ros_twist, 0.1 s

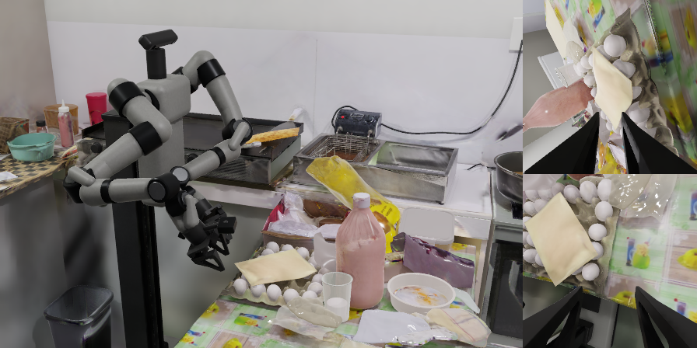R 358 -374 162, 50 33 -80, 16 -94 -29, 55. L 298 -202 132, 77 -24 -59, -47 41 -78, 24. Camera 898 -1602 888, -31 89 -34, 94 33 0

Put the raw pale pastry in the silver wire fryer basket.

right_twist: {linear: {x: -0.004, y: 0.000, z: -0.005}, angular: {x: 0.00, y: 0.00, z: 0.00}}
right_gripper: {position: 0.056}
left_twist: {linear: {x: -0.020, y: -0.037, z: -0.138}, angular: {x: -0.41, y: -0.82, z: 0.35}}
left_gripper: {position: 0.024}
